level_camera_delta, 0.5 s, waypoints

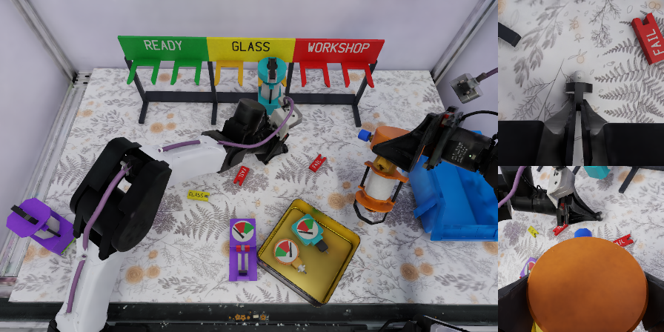R 272 475 328, -68 30 67, 72 45 53, 87. L 85 680 445, 72 55 43, 50 2 -87, 7. Camera 708, 0 87 50, 100 -1 0

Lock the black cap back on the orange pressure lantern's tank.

R499504512497508494460 L501466497500500499493
